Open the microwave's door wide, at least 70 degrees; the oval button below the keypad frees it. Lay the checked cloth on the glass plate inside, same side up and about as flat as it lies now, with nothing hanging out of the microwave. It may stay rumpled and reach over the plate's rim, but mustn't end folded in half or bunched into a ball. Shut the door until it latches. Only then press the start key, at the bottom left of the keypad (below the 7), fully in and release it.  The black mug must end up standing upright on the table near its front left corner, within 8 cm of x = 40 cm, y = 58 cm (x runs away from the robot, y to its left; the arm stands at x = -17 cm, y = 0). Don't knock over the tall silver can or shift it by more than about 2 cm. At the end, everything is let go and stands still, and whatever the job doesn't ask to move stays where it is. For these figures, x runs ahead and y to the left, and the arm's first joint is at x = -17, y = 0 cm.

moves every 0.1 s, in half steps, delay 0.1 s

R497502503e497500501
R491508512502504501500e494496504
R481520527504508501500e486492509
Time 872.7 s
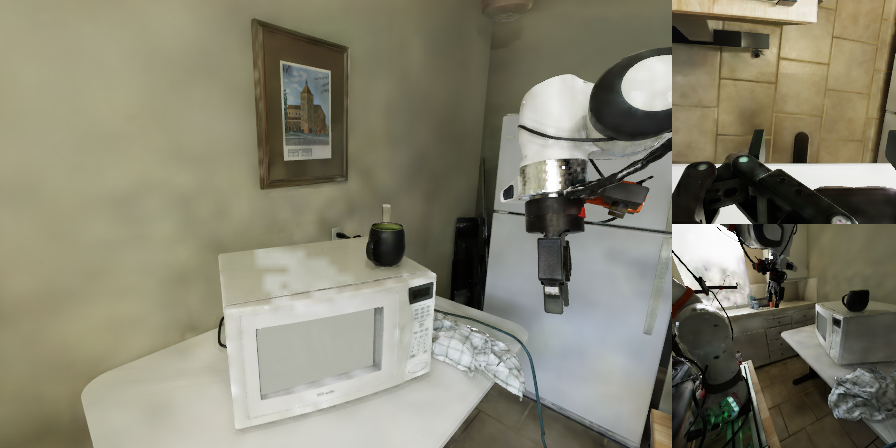C513 R581569359499595469437475427088e690489327

R468532543507514503500e476488516
R458548563511518504500e464484525
R451560579513522505500e455482532
R446570592515526506500e447480537
R444580602517530507500e437478544
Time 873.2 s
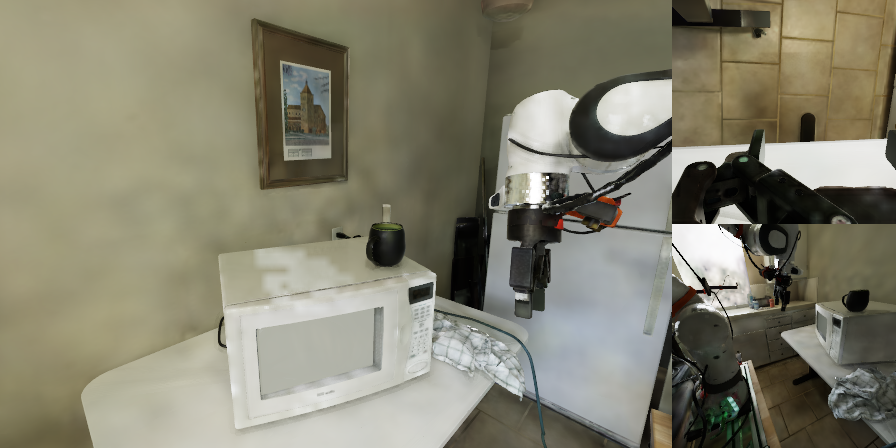C513 R575575368493596474432476431088e684487330

R444586609519532507500e431480548
R446592614520532508500e425482552
R449596615520532508500e419484556
R453600617522532509500e414488558
R458600617524532510500e412492559
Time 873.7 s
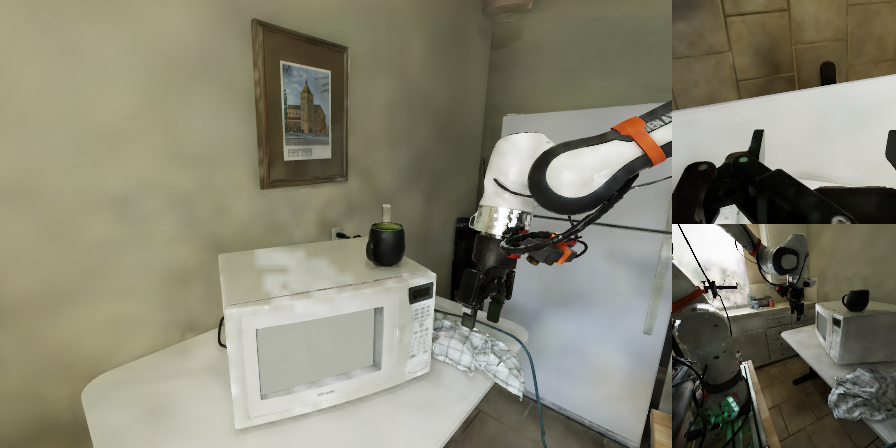C513 R564592388483598488421479442088e672484339

R464600613523532512500e411498561
R470598607525530514500e410502563
R477594601525528514500e411508561
R483590592523526513500e413512560
R487582581522522515500e416516559
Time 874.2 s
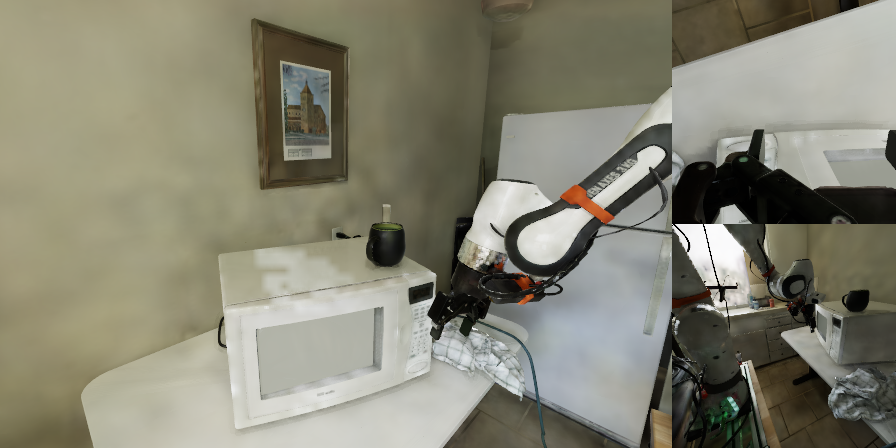C513 R558610408474596508413480455088e657484349

R491574572519520516500e419520556
R496568563519518516500e425524552
R498560553517516516500e431524550
R502552544516514515500e437526544
R502544533513512516500e446524539
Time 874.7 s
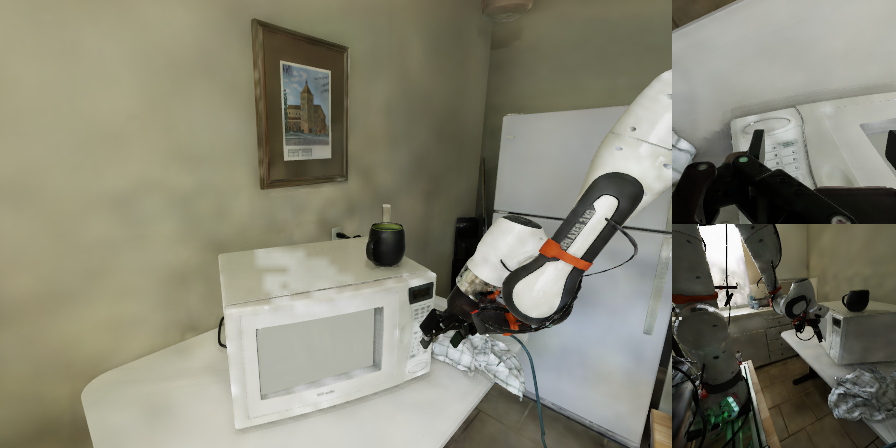C513 R557622419467592521410477462088e644487358

R503534525511510515500e454524533
R504526521510508513500e463520528
R505518515507506509500e473516519
R503510510505504509500e482510512
R501502507502504505500e491506507
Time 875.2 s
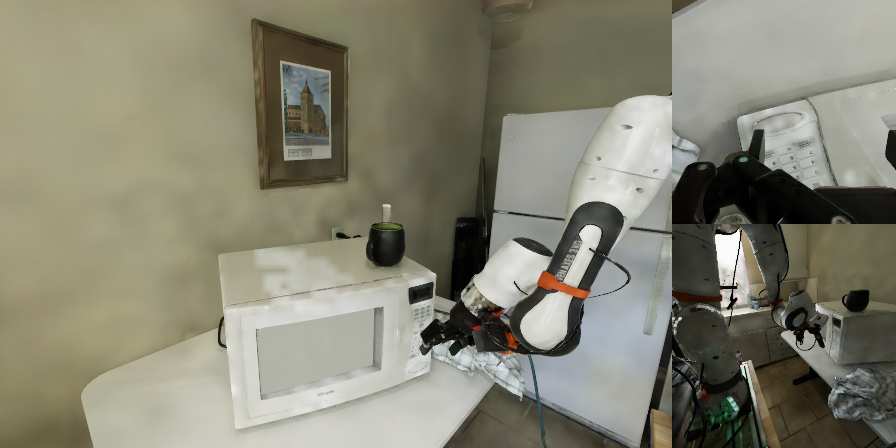C513 R558630424462587530410473465088e635491365

R500498504
R500494500
R498494499
R498494499
R498494499
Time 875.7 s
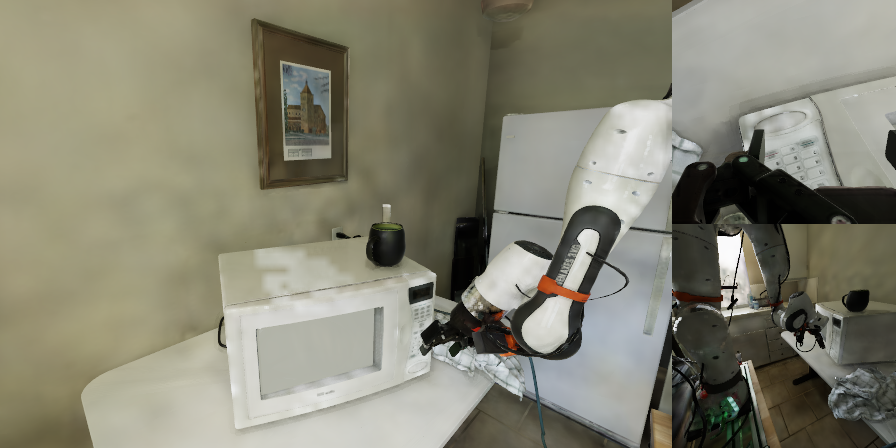C513 R558630425461587531410472466088e634492366

R501496498
hold
hold
hold
hold
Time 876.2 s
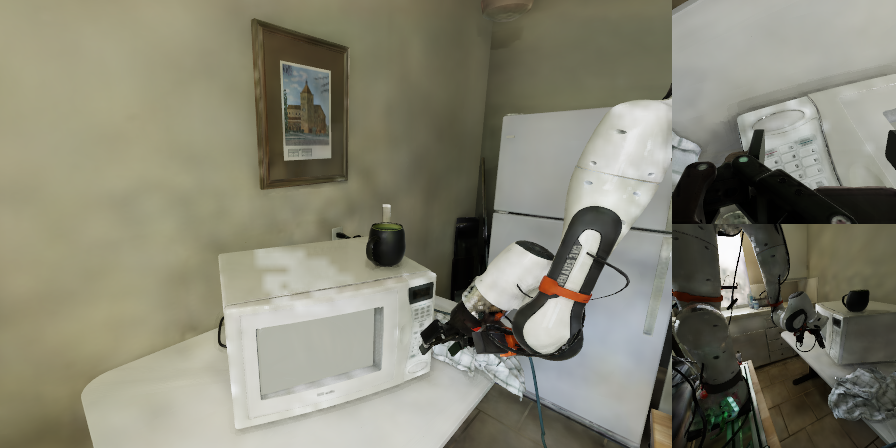C513 R558630425460586531410471466088e633492366

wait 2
R499518508504500500481
R500538517507500499481
R500558526508500497465
R501576530510502496475
R498584538511502494466
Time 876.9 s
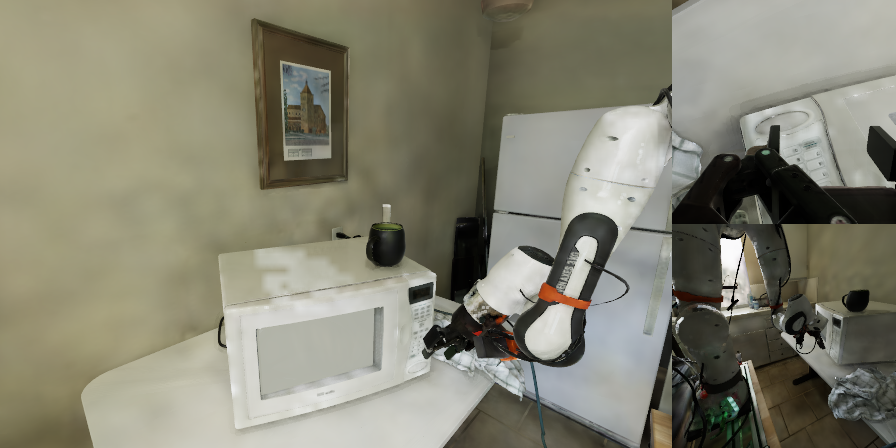C513 R559633425460586533410471466062e630494367

R494586543514500493475
R491586544514500493465
R490584546516498493475
R489578549516498493470
R490574552514498493479
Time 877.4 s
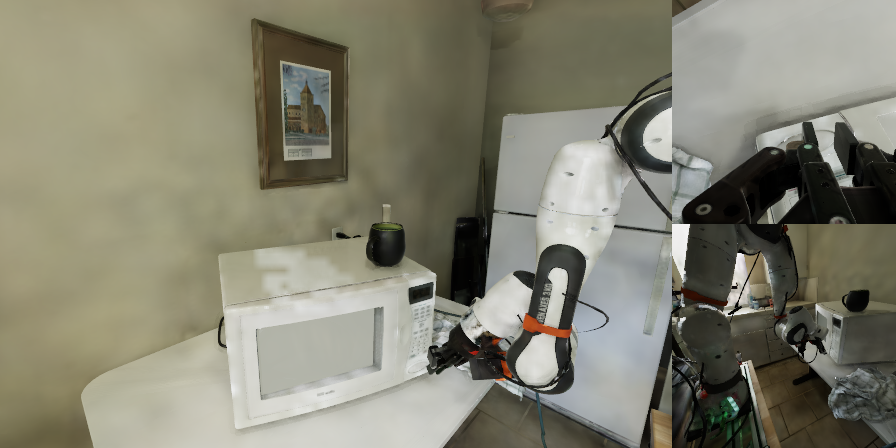C513 R559645429462584538410475466016e618503372

R484558561511498494488
R478544566509500495500
R474528571508498497500
R474520571506498496500
R476518570504498495500
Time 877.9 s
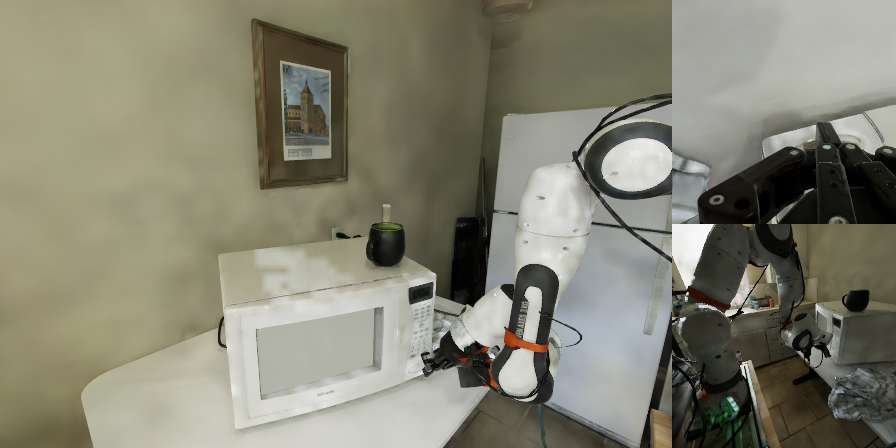C513 R557652437463583542409477465000e611511376

R477520568502498494500
R484520552500496494500
R484516545
R484510545
R482508545
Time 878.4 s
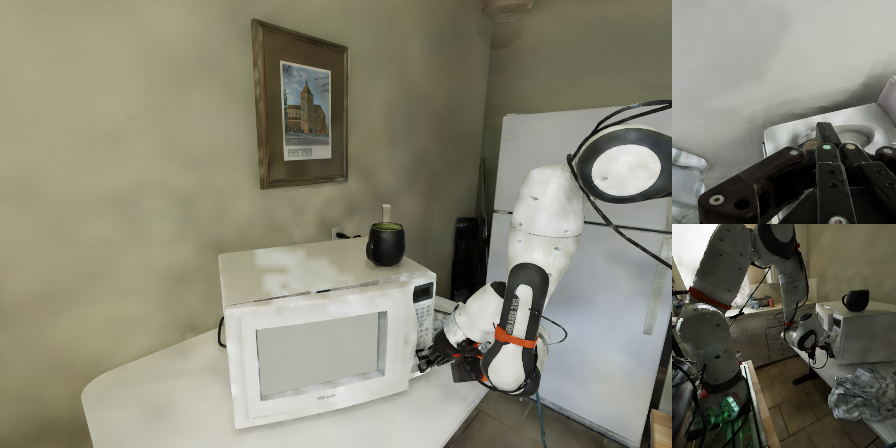C513 R556653442464584542409479464000e611513379

R483508543
R483508543
R483508543
R483508543
R508490501502500501500
R533472461
R539428451497500501500
R540388449494500500500
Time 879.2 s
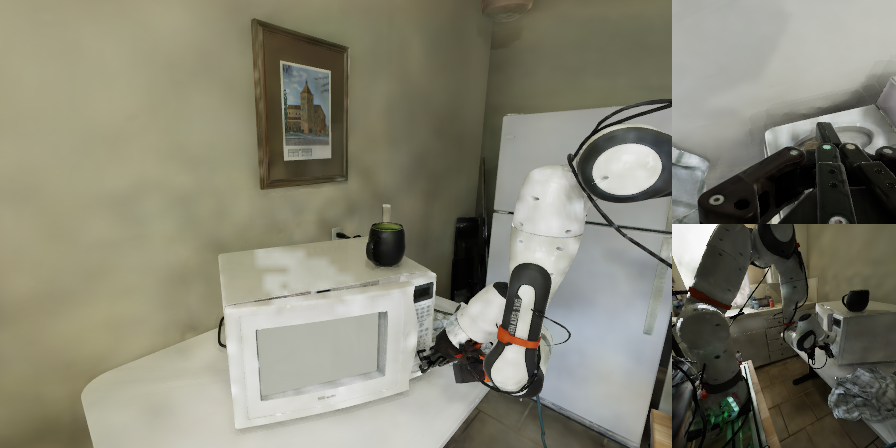C513 R557652440463583542409478464000e613511377

R533342461491498501500
R529316466487498499500
R526306467486494499500
R524306467484492498500
R519316469484488496500
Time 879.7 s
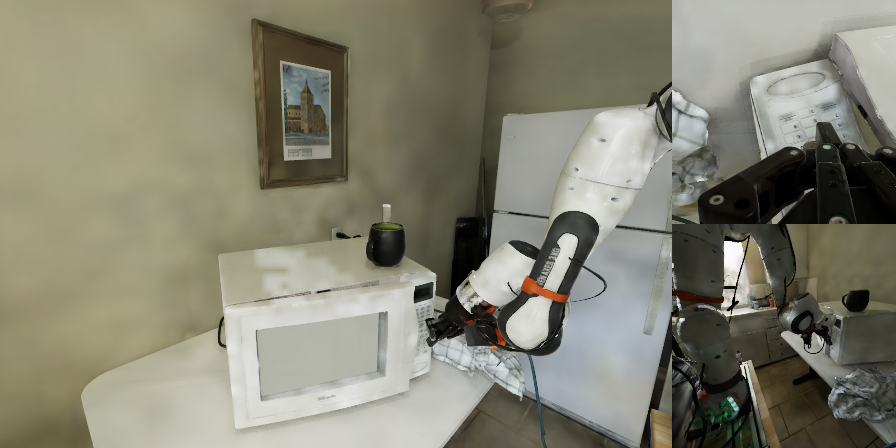C513 R558626436461584538410474466000e632493367

R512326475484488491500
R506334481488490487500
R496338490491492484500
R488340497492496482500
R481342499492498482500
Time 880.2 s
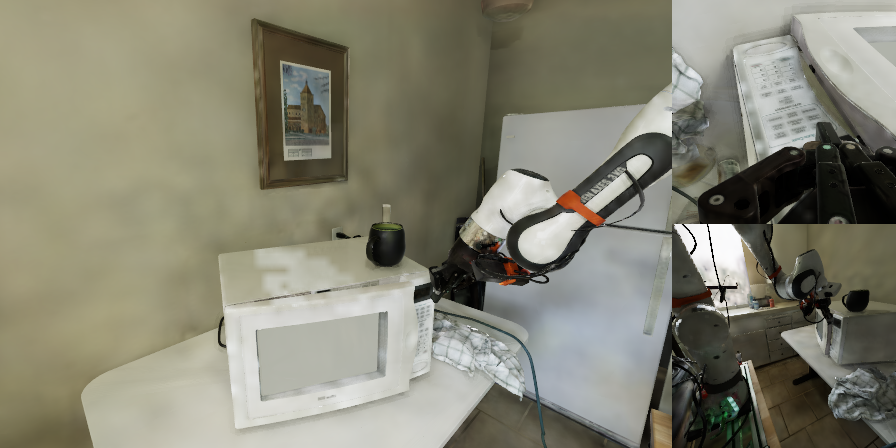C513 R558594432463589528410475464000e660484352

R485390500494500487500
R490438503497500490500
R497482503499500493500
R499504504499500493500
R499504504498500495500
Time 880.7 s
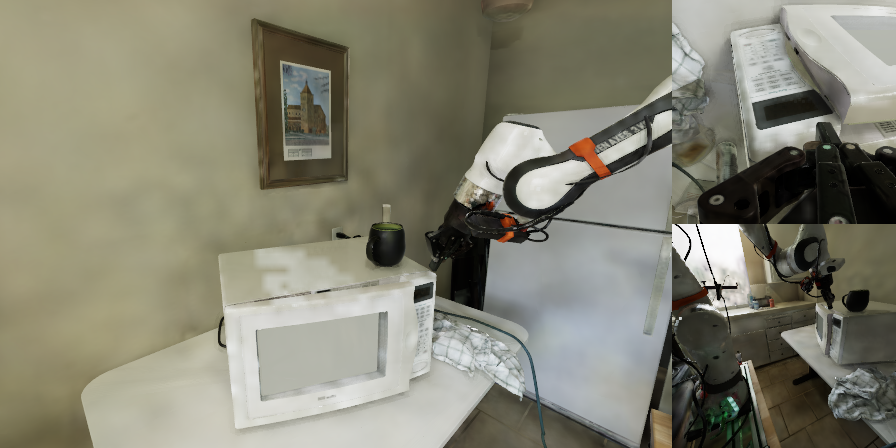C513 R556577432467591526410478463000e667483346

R497504503
R494502504
R493500506
R494500504
R495500502
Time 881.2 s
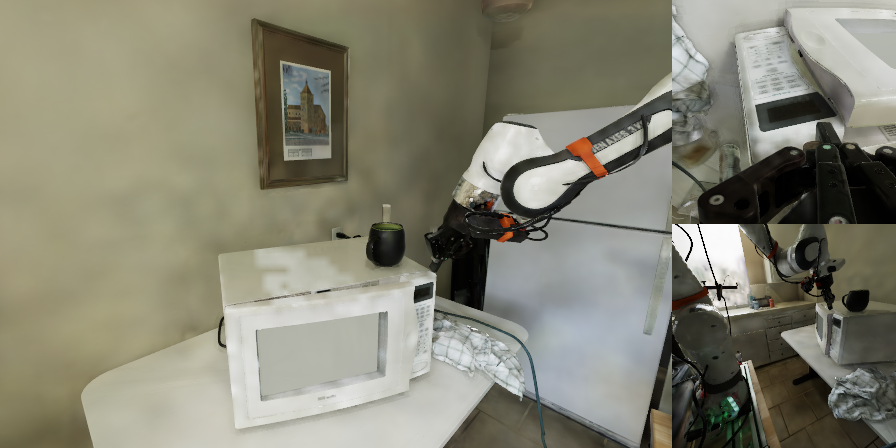C513 R556578432469592526409479464000e666483346

hold
hold
hold
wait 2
R472500506497500490500
R442502516496498479500
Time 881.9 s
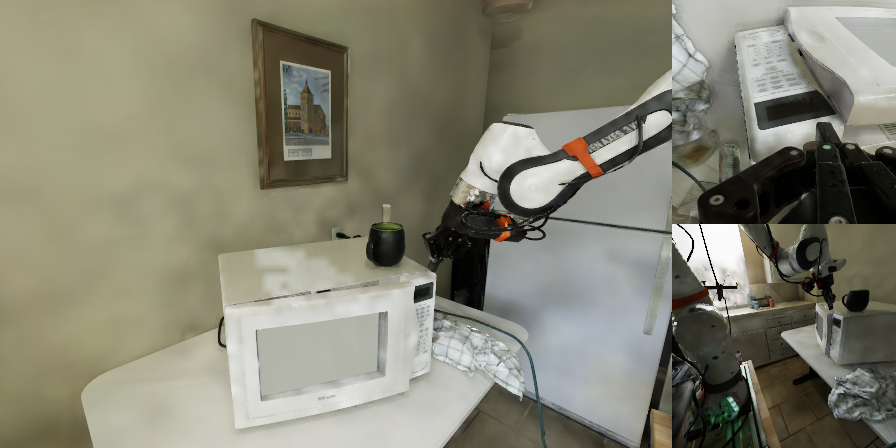C513 R556578433469592526409480464000e665483347

R412500525492498471500
R395504537494500467500
R392510545494500465500
R395514548494500465500
R418522543498502473500
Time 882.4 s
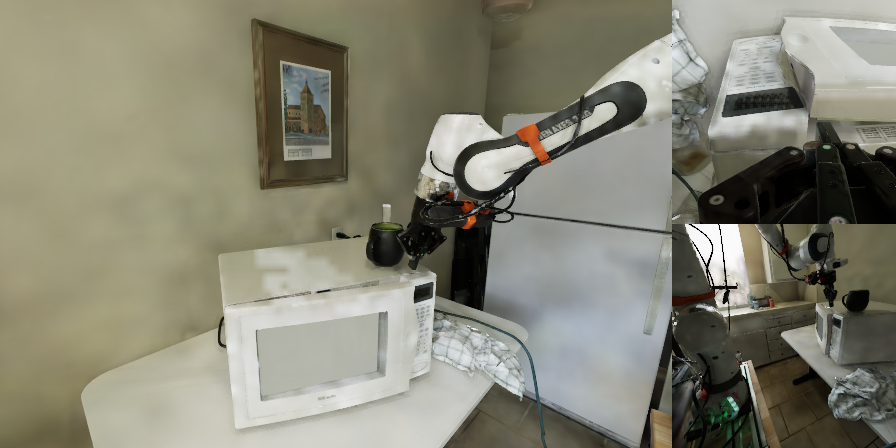C513 R544577433483597519408491463000e651485354

R443528535501502481500
R470534527504502489500
R488536519505502493500
R497532514504502495500
R498528510505502498500
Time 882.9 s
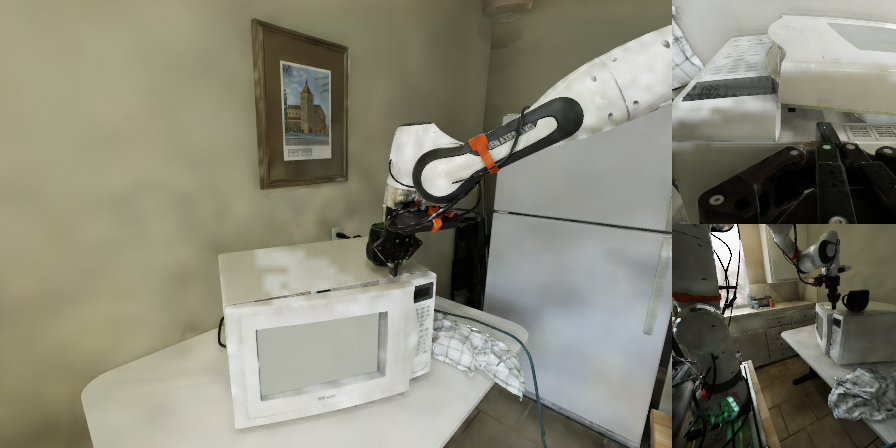C513 R534583437494599515407500463000e637490363

R497528512507500499500
R497528512508500501500
R498536510508500501500
R502544505506502500500
R506544490507500505500
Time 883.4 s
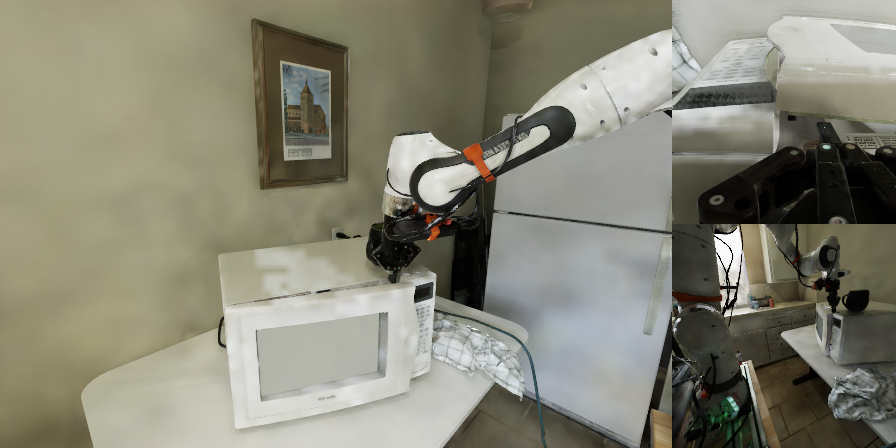C513 R534588437495599515407501463000e635491364

R510538476505498509500
R517524447504494517500
R524510419500492522500
R528496386499490525500
R534488367497488525500
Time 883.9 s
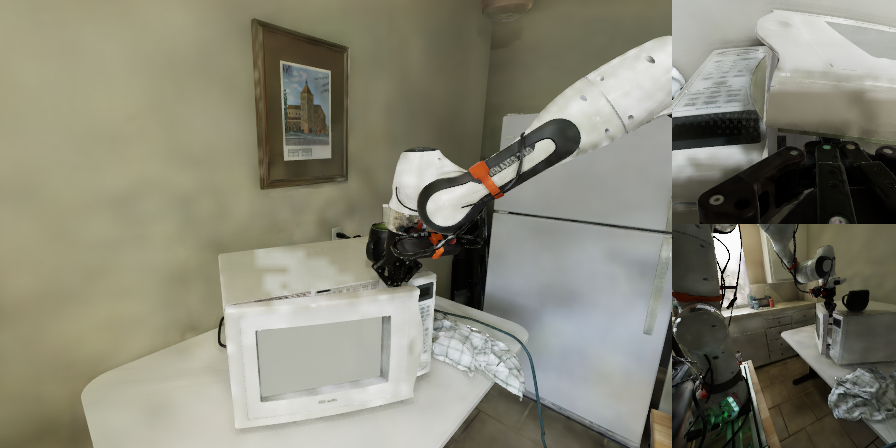C513 R533595432488598515408495461000e636490362

R530484344497484518500
R523486330499484514500
R509490321497484512500
R497492320498486510500
R482494325496488509500
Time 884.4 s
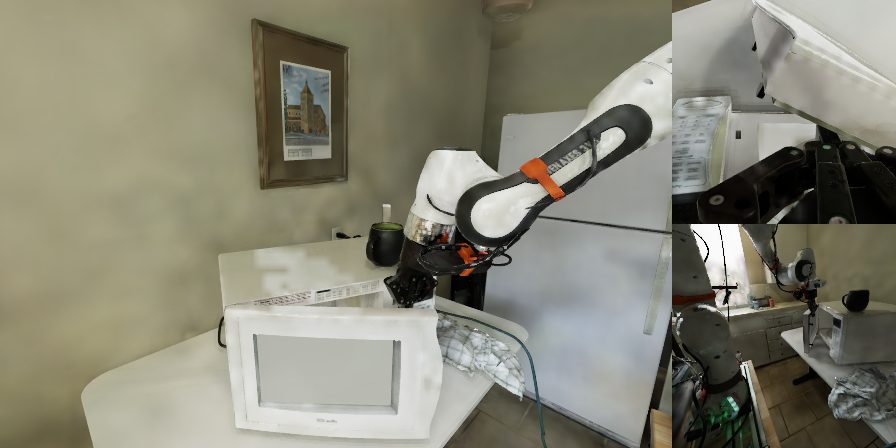C513 R533594403480597509413486454000e646485353

R471494331496490509500
R454496340496490509500
R441496347497492507500
R424498356495492507500
R406498363495490507500
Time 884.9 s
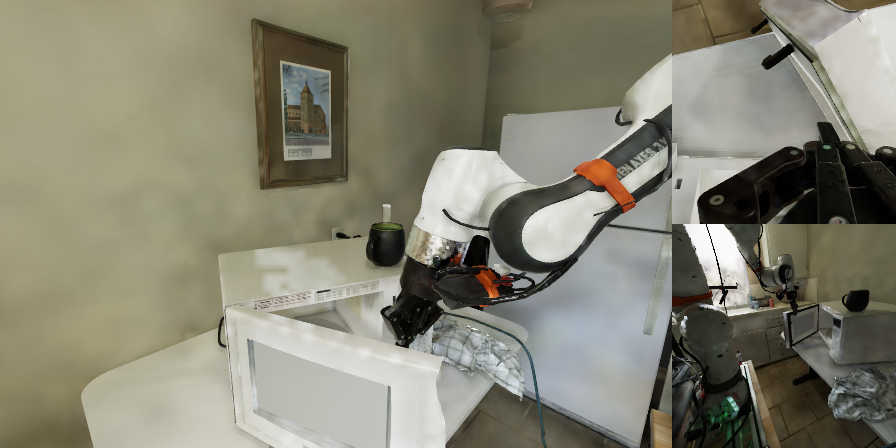C513 R525593371477597504417482447000e647485347

R384502376496490505500
R369506385497490503500
R361510401499490502500
R357512410500490500500
R364512431503492499500
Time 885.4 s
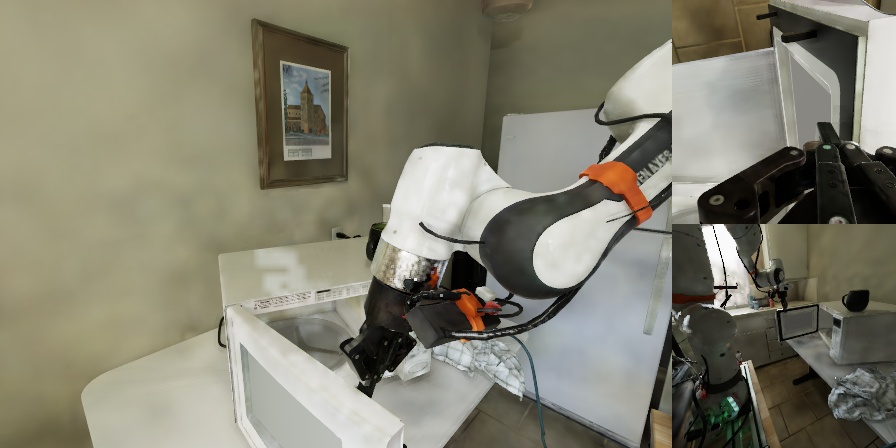C513 R506592346474596499422478441000e635488348

R372510444503492499500
R380508456504494500500
R384506462504494500500
R415506477
R444506488
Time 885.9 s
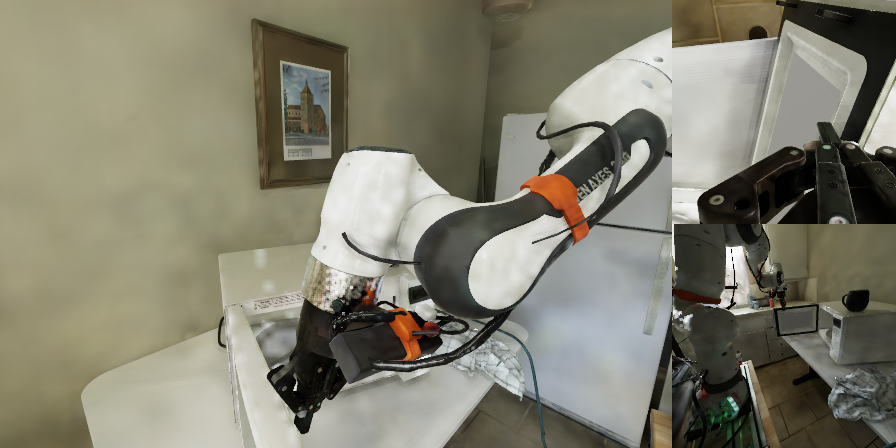C513 R486593335474597497425478437000e618497349

R470506499
R485502505
R492500503506500500500
R494498504506500500500
hold
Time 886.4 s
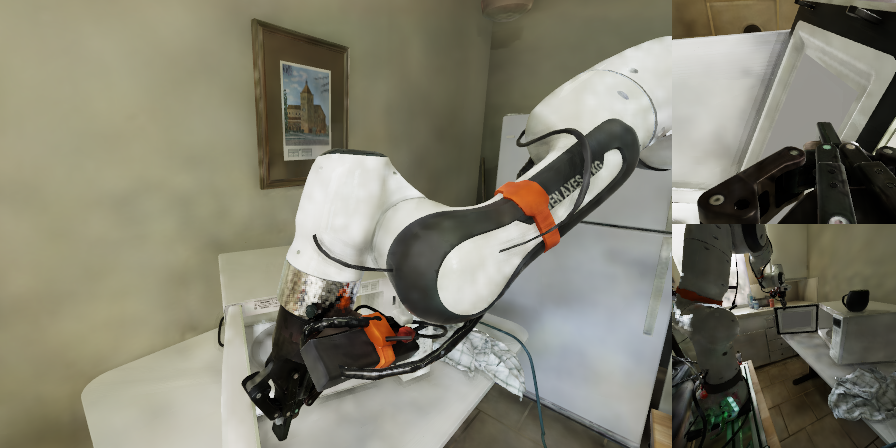C513 R481593334475597497426478437000e613500350

hold
R499504504
R500502504
R501502503
hold
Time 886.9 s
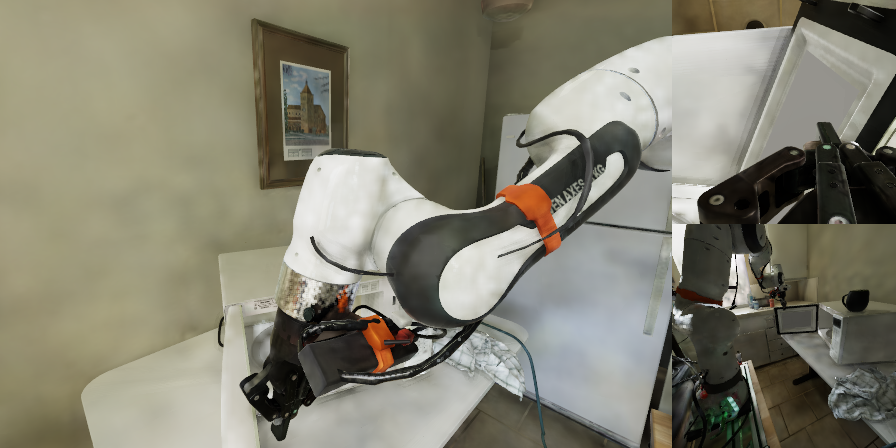C513 R481594334475597499426480436000e613501349

hold
hold
R544496541505500498514
R587492584509498493505
R630488623514496493507
R663480643516492493500
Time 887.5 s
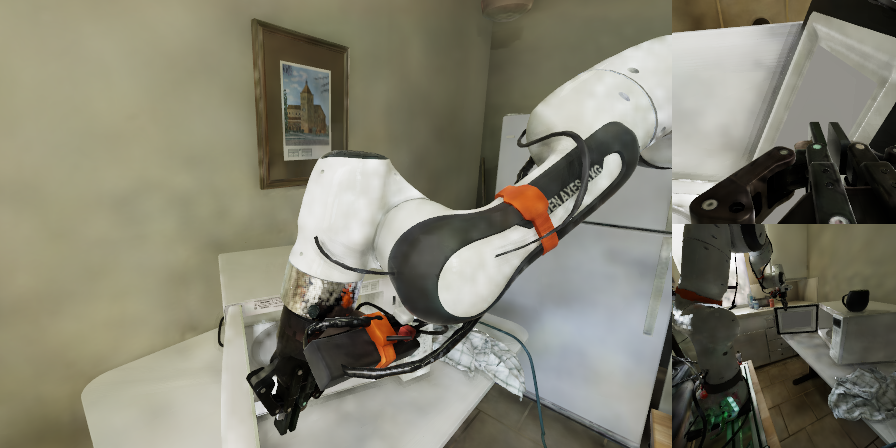C513 R484594340476597501425482437008e616499350

R679476645515490495508
R686474637513488499500
R686478628510488502509
R685480624509488504505
R683484623507488503508
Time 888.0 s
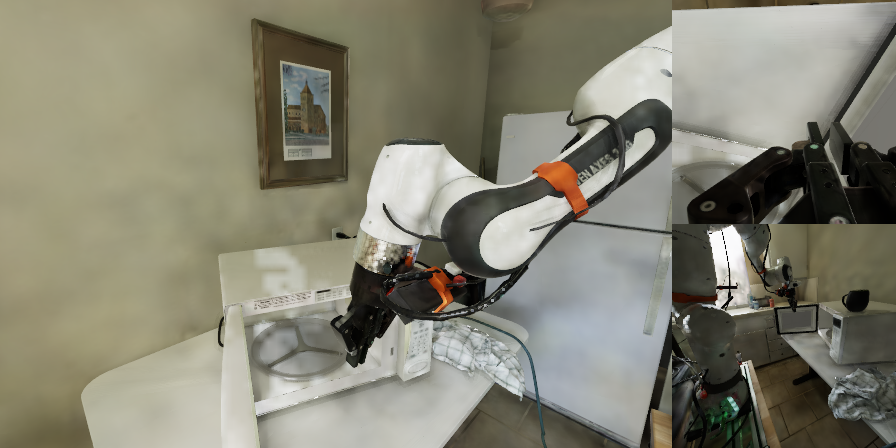C513 R510591369480598510426492433016e635489351

R680484621509488504500
R676484620509486504508
R670484618509486504505
R667484616509486506508
R665486616509486506500
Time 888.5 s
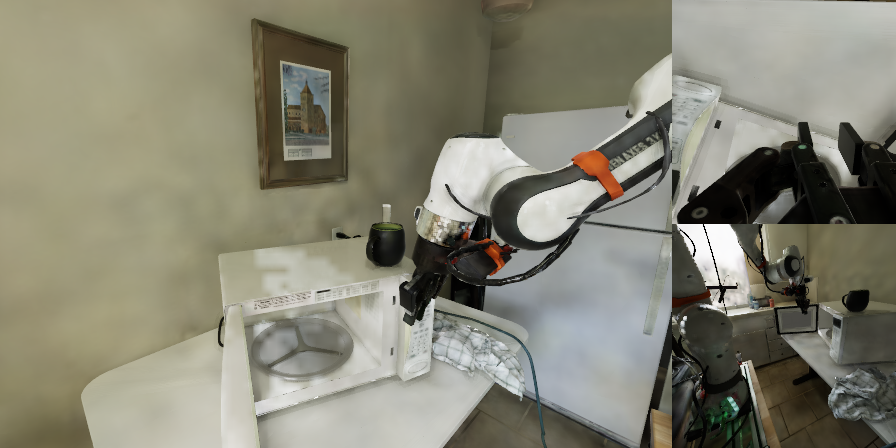C513 R539588396482597516429498430028e656484347

R659490615509488506508
R654494616510490506505
R643506617512496509506
R634516623513502510500
R620534626514512512500
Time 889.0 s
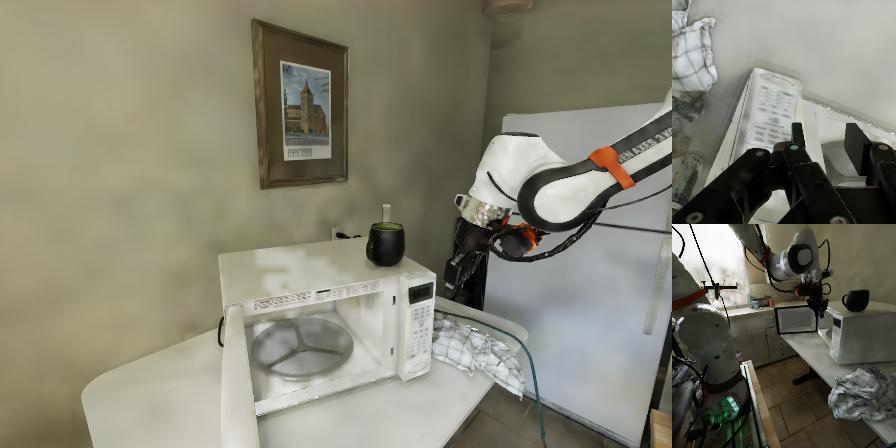C513 R566587422480596520430500429037e669483345

R610550628516520515500
R597566625517524517500
R586582625517526516500
R573600613519522512500
R563610607520516508500
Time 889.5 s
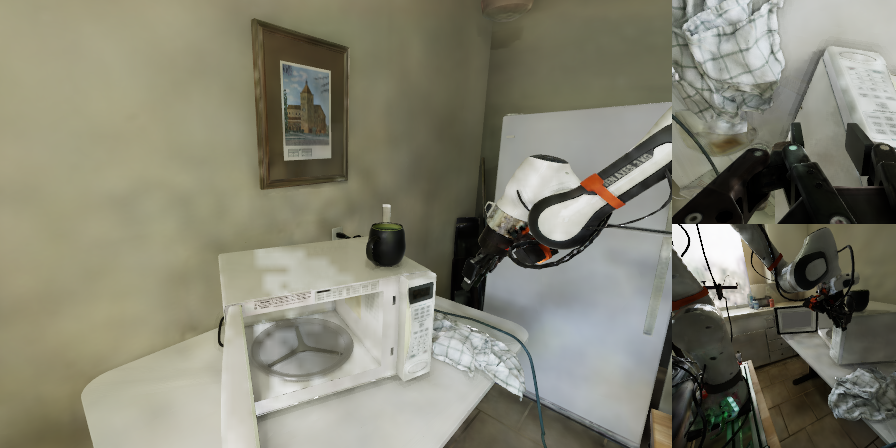C513 R586596447475591532418498442038e668484349

R553622592523508503500
R549630582525500497500
R545636576525494497500
R545640572525488497500
R531602551518490499500
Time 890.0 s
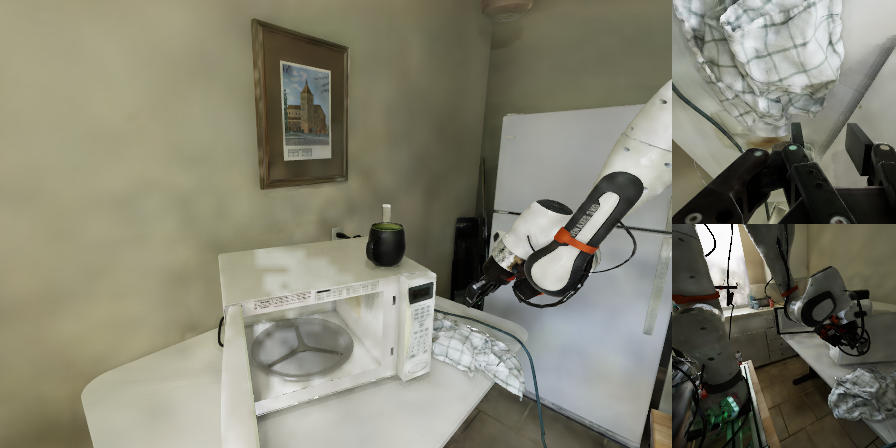C513 R596617463475586545415504447038e651487366

R514564534510494502500
R494524519506496502500
R487498510505498504500
R490490504
R494490500
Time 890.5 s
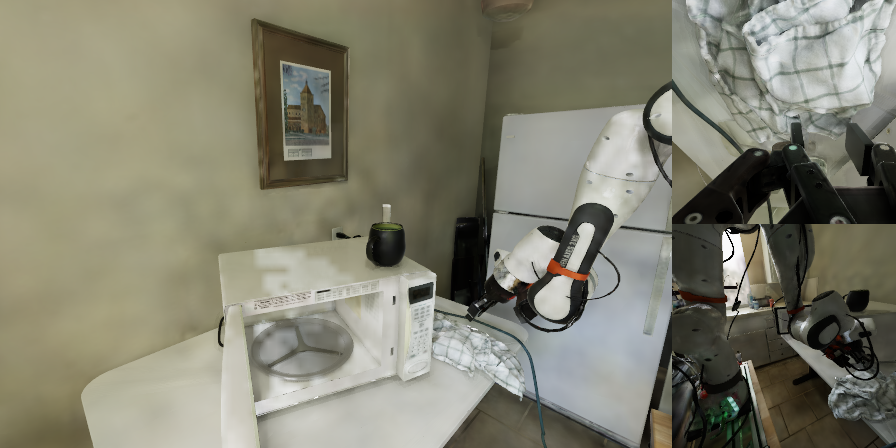C513 R599628468475584548417508444038e642494378

R499494497
R503498497
R506500496
R506500496
R504502495
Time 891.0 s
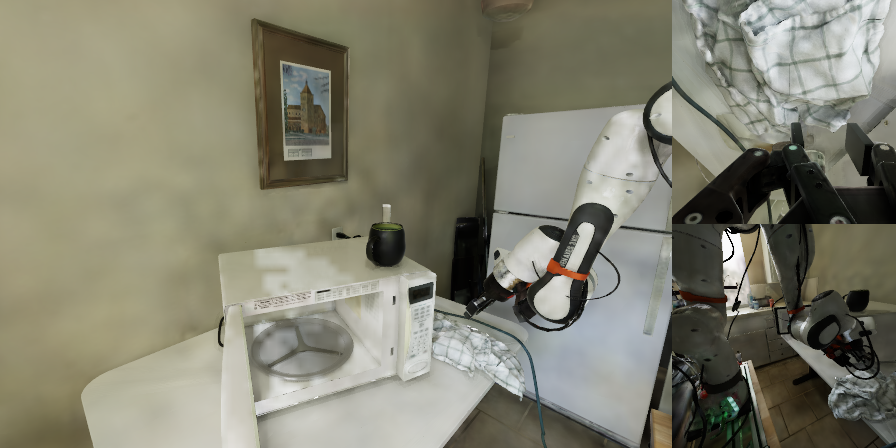C513 R598627468474583550417507444038e642494378

R502500494
hold
hold
hold
hold
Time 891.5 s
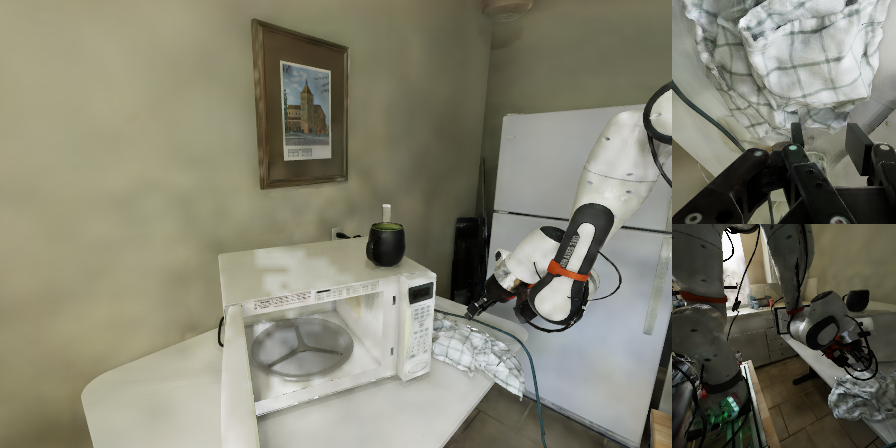C513 R598628468474583549417507445038e642494379

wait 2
R496510505499486502500
R492522510499476504500
R493534519499466504500
R496544531498466506500
R490554535495464507500
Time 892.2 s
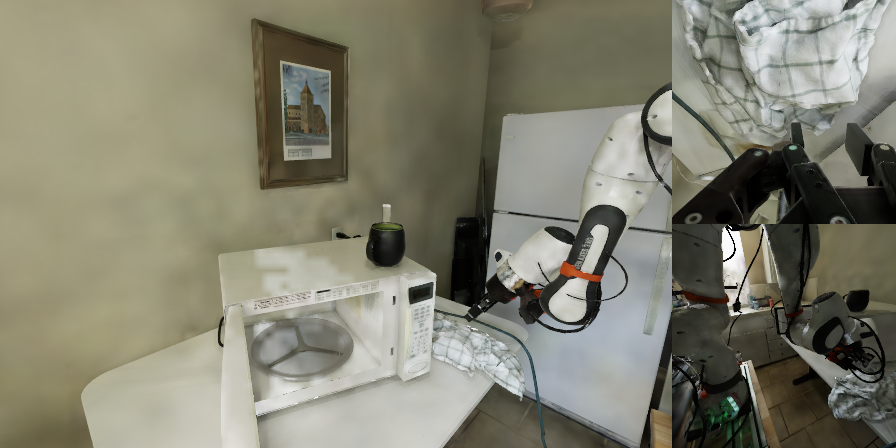C513 R597628467469583546423507436038e646494381

R481560536494462509500
R477562536494462509500
R477562536494462509500
R477562536494462510500e589598611
R478560539494462510500e571606608
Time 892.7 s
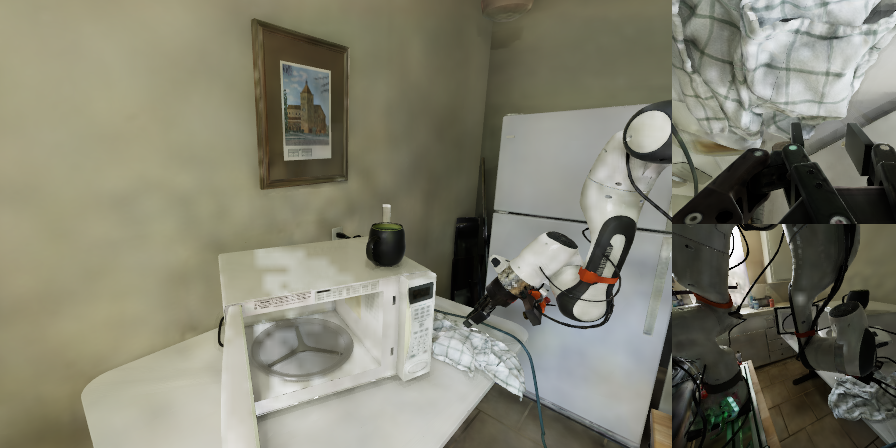C513 R596635469455583534446505416038e656503397

R485562543494468509500
R489566549495472507500
R480570539493480506500
R477574530494484504500
R481578520493492501500e504584555
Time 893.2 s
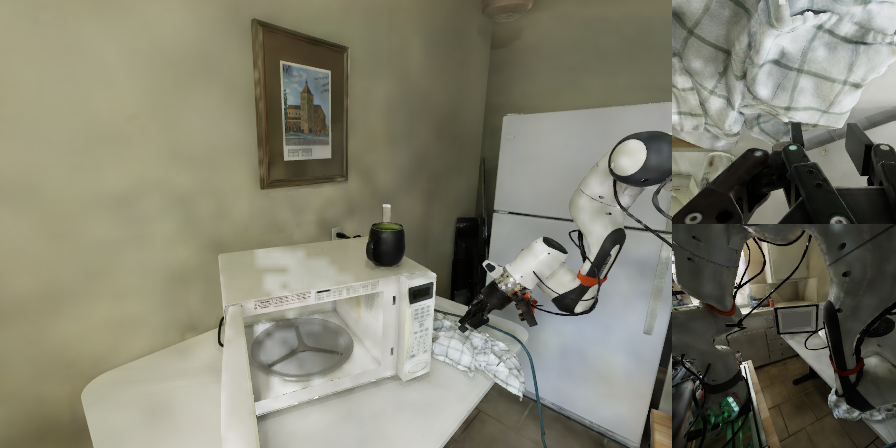C513 R593642474446581523464503407038e663516410

R485578516494496500500e516578547
R496562516
R505544519
R512532518
R516524515
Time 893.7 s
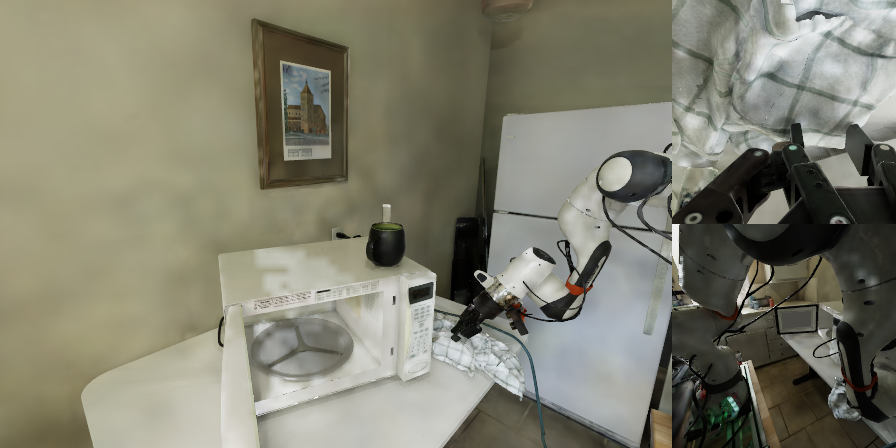C513 R589649475444580519469501405038e663525415

R514522512
R515522510
R512522509
R509518506
R504512501
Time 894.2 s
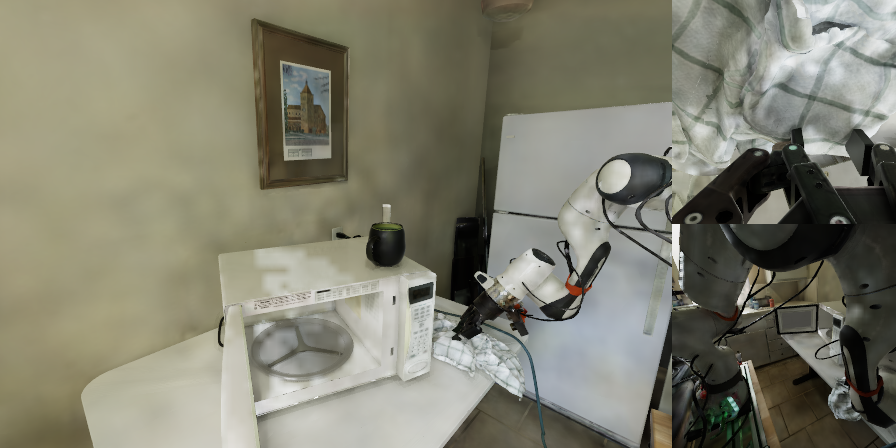C513 R590651476445581520467500406038e664526416

R500504500
hold
hold
hold
hold
R501500498500500500462
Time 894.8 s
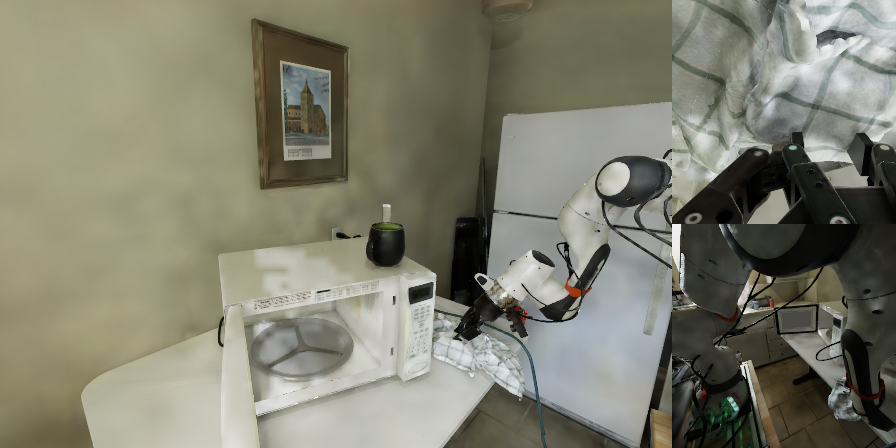C513 R591652477445581519466500406038e664528417

R501500498500500500462
R501500498500500500465
R501500498500500500474
R501500498500500500484
R501500498500500500491
